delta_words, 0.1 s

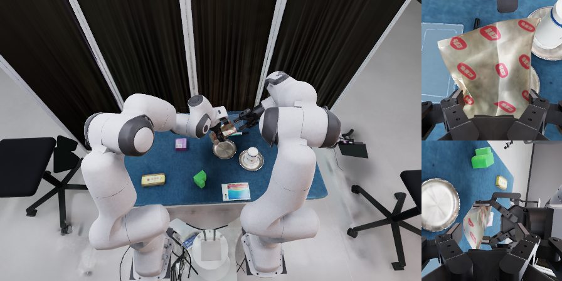R 132 903 699, -84 47 -27, -45 -88 -14, 74. L 48 977 697, 36 92 13, 24 4 -97, 73. Camera 1102, -1 83 56, 100 1 0

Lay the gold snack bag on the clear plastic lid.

R left 4 down 8 away 12 tipaway 0 open 1 L left 7 up 14 near 6 tipaway 2 cw 4 tipright 2 close 1
